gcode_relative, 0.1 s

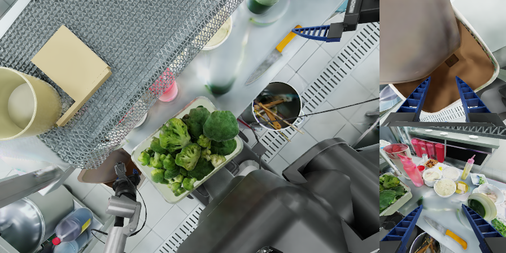R 234 -509 289, 70 40 -59, 49 -87 0, 102. L 308 295 -221, 34 0 -94, -47 -87 -17, 63. Camera 255 -118 752, -2 1 -100, -74 -67 1

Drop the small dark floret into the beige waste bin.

T2 G91 G1 X-6.2 Y-1.3 Z20.7 A-0.1 B0.0 C0.1 S64.4
